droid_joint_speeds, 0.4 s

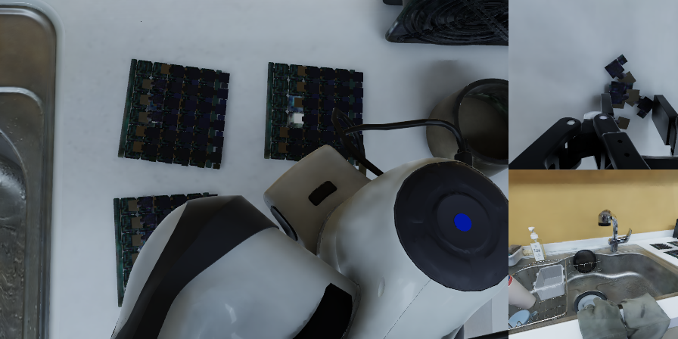R joints -35 23 0 -113 1 135 -118, 501 -355 20, -1 0 -100, -99 14 1, 36. Camera 453 -208 699, 23 -13 -97, -3 -99 12

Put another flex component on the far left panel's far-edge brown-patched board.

[0.01, 0.00, -0.01, 0.00, 0.00, 0.00, 0.00, 0.59]
